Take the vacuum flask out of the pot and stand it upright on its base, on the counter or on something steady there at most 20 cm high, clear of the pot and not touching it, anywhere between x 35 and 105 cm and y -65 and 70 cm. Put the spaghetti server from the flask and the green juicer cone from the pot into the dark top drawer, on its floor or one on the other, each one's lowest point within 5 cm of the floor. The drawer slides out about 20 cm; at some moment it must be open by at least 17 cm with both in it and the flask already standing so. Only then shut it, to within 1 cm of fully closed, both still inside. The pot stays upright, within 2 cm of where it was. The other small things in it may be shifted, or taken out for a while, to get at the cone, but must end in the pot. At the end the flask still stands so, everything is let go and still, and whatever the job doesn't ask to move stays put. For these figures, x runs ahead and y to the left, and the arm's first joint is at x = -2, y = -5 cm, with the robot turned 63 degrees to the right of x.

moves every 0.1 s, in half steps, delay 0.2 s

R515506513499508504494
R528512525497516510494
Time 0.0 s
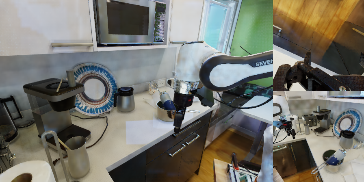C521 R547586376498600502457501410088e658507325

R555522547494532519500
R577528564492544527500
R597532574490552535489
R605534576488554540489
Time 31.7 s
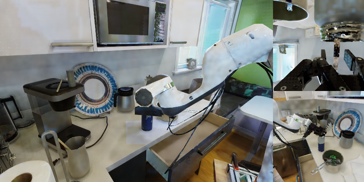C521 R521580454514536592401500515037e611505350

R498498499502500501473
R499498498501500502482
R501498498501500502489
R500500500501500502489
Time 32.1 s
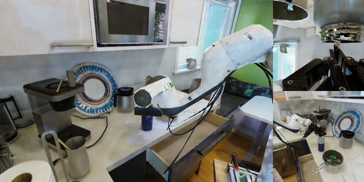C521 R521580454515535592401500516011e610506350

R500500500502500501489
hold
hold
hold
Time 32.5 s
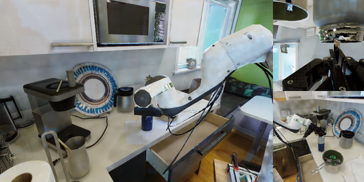C521 R521580454515535593401500516011e610506350

hold
hold
hold
hold
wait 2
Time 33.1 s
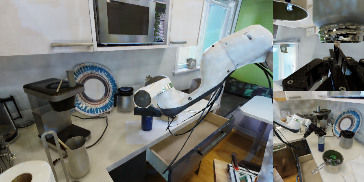C521 R521580454515534593401500516011e610506350

R500488487509500498490
R498476477518500497490
R496462463528500496490
R495454453535498496490
R495422459530498496490
R500394471524500497490
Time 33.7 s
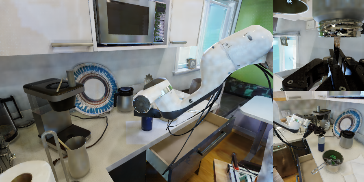C521 R520575451515522596401500516011e610506349

R506364487513500498490
R511340497507500498490
R512326501
R513326504
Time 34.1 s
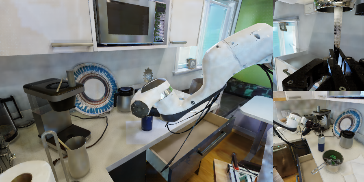C521 R518557448515511598401498515011e613504345

R515336504495500496490
R513344506493500496490
R521356506488500499490
R531364509484502499490
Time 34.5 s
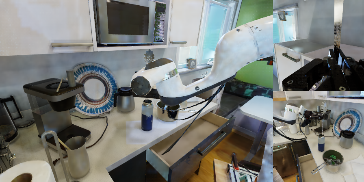C521 R520534448516509598401497516011e619503342

R573430513471506506490
R612494516461510514490
R643544517452516515490
R658568515448518514490
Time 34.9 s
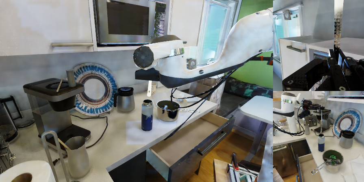C521 R528521450521519596403495522011e625502339

R664576510446520513490
R663578506444520515490
R662576503442522514490
R660574501441524516490
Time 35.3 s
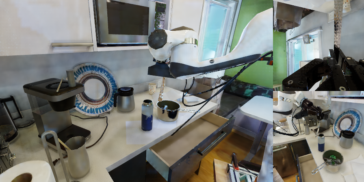C521 R555534454534549581409496541011e634502337

R660574501439526516490
R659574498439526518490
R656574500440526520490
R654574501441526522490
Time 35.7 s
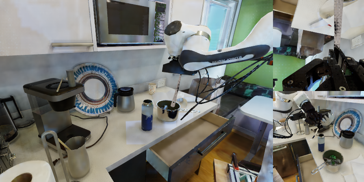C521 R578545456540570559416502554011e639502336

R649576504445524524490
R642578506448522527490
R635584510456518529490
R627592514460516530490
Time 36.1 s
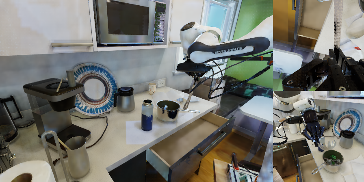C521 R603558457539587530426511566011e642502337

R619602520468512530490
R612610529476508533490
R606618535486506533490
R603622538490504533490
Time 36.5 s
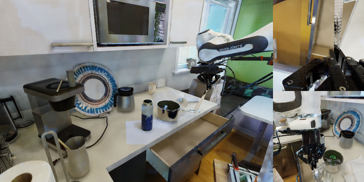C521 R624573459530595508431515571011e644502340

R599624539497504532490
R598626541499504531490
R593630544500504529490
R590634547501502525490
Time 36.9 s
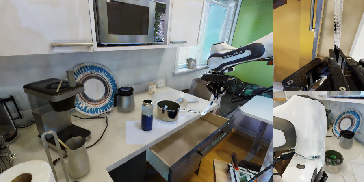C521 R642592463516599502433510574011e643503346

R572646554503502520490
R555656562504502516490
R527666566504500507490
R511672570
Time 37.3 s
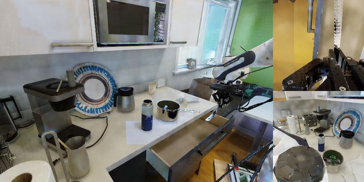C521 R652616468501600500434501575011e634505359

R498676570
R492678569
R497668562
R503656555
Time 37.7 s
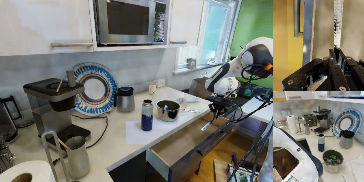C521 R650639473501600499434501575011e622512375

R511632547
R515610542506500502490
R516580538508500502490
R515558536507500504490
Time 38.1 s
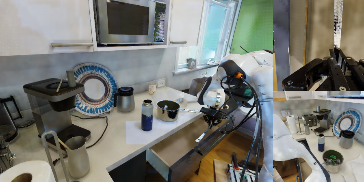C521 R648664476503600497434504575011e614524391

R511536534509500505490
R509522532509500505490
R510508530509500505490
R509500528510500503490
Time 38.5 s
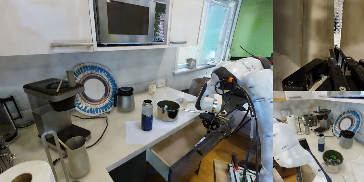C521 R649671477503600497434504575011e613529396

R509496526510500503490
R509494526510502503490
R510494524509502505490
R510496524509502505490
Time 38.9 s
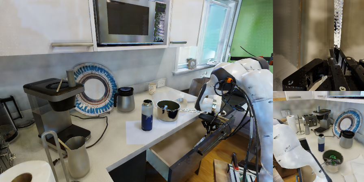C521 R649672478503600497434504575011e613530397

R510496517507500504517
R507498512506500502517
R503498505502500501517
R496500501502500501509
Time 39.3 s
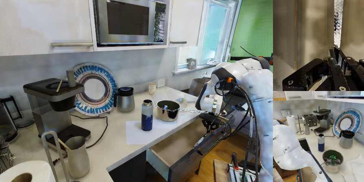C521 R650671480502600501434501575019e614530398

R494500498
R497500497
R499500496
R502500494
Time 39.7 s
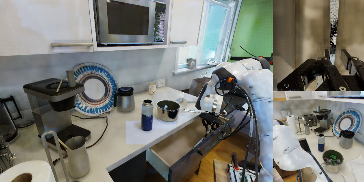C521 R650672481501600501434500575028e614530398

R502500494
R502500494
R502500494
R501498496
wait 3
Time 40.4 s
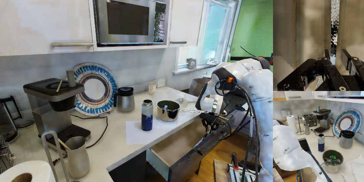C521 R650671481501600502434500575028e614530398

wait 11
R500478500
R500452500
R499406498
R493370494
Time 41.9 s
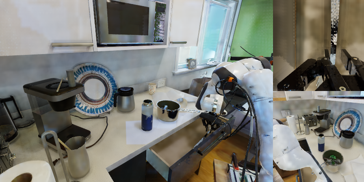C521 R651670481502600503434499575028e615528396

R489340488495502503506
R486324485495504503506
R479320488497496503500
R469322491499488504500
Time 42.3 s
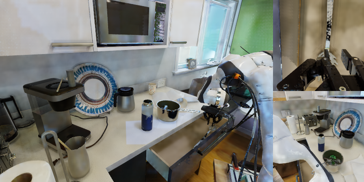C521 R651649483502600503432499574034e617520387

R449338504505472506500
R435352516509458505500
R425366528511446505512
R423378534511440505512
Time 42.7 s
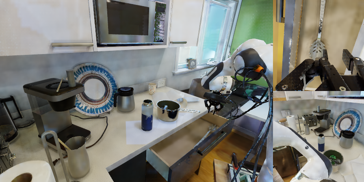C521 R644621485497600508421493561035e624510373

R422392533511436505509
R422402531512434503500
R416418523511432505500
R410430517511432505500
